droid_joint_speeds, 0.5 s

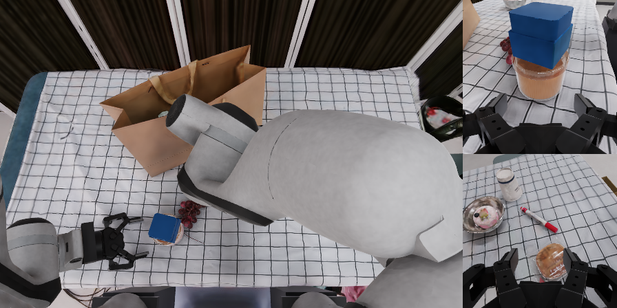R joints 28 7 5 -137 -33 109 116, 375 -143 157, -9 -66 -74, -96 26 -11, 59. L joints -1 20 35 -168 -76 110 143, 214 214 40, 23 -83 -50, -96 -27 -1, 85. Camera 131 -28 860, 37 -1 -93, -1 -100 0

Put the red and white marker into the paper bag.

[-0.02, 0.10, -0.04, -0.21, -0.29, 0.19, 0.04, 0.31, 0.00, 0.00, 0.00, 0.00, 0.00, 0.00, 0.00, 0.00]
